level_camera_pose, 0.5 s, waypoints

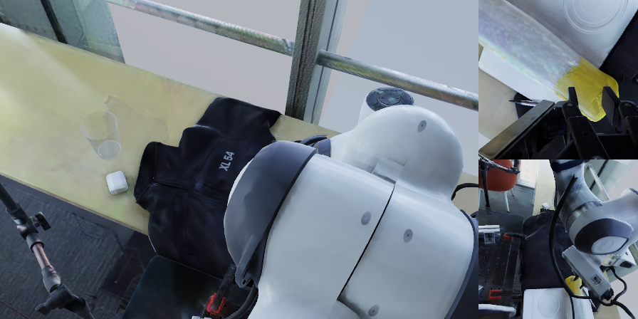R 287 895 440, 16 99 -4, -97 15 -17, 31. Camera 1036, 0 85 53, 100 0 0
R572724360516599496403515483031

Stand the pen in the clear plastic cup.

R575728379517597483437497422026
